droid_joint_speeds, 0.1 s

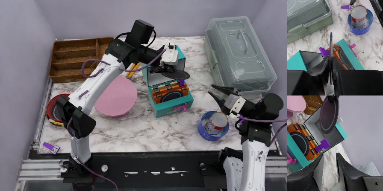R joints -21 34 31 5 -77 -43, 228 -219 290, 55 84 1, 59 -39 70, 22. L joints -38 109 120 -52 51 51, 305 -72 324, -10 -90 -42, -93 23 -28, 3. Camera -156 38 956, 48 0 -88, -1 -100 -1

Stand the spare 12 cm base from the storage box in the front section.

[0.03, -0.01, -0.01, 0.01, 0.04, 0.03, 0.73, -0.07, 0.40, 0.65, -0.32, -0.54, -1.03, 1.00]
